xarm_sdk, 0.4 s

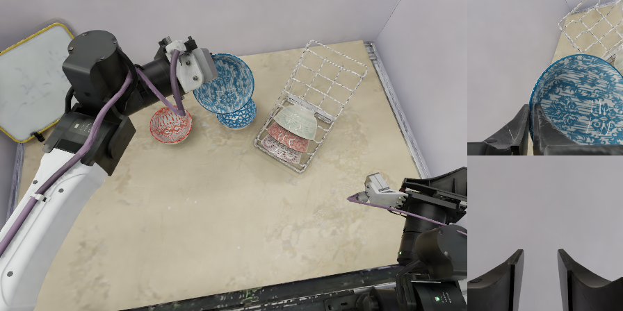R 234 -451 234, 81 -58 -10, 26 20 94, 31. L 488 -19 347, 46 -88 -12, -76 -32 -56, 3. Camera 143 -16 738, 36 -4 -93, -15 -99 -1
right.set_servo_cartesian([233.5, -451.2, 234.2, 95.9, 18.3, 56.3])
right.set_gripper_position(307)
left.set_servo_cartesian([487.9, -18.8, 346.6, -101.8, -54.8, -142.6])
left.set_gripper_position(33)

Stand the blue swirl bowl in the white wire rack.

right.set_servo_cartesian([233.6, -451.2, 234.5, 95.9, 18.3, 56.3])
right.set_gripper_position(315)
left.set_servo_cartesian([478.6, -76.7, 359.9, -91.2, -32.3, -159.2])
left.set_gripper_position(0)
